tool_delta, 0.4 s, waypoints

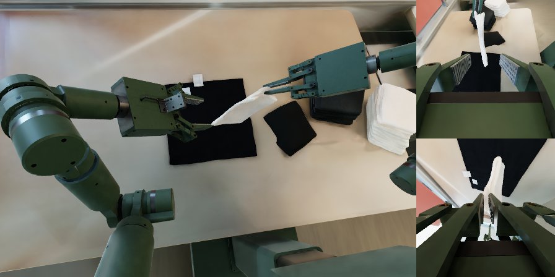R 228 515 313, -68 72 12, 14 28 -95, 9. L 43 501 224, 67 68 28, 29 10 -95, 58. Camera 774, 11 95 31, 99 -12 0

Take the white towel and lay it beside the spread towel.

R469520519493493504491 L500500500500500500501
